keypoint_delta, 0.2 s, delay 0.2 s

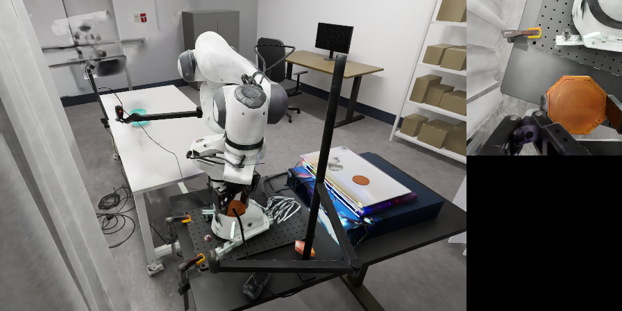R 2 528 608, -10 98 15, 79 -1 61, 63. Camera 836, 0 51 86, 100 0 0

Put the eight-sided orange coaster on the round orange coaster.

R537374565545500489449502467
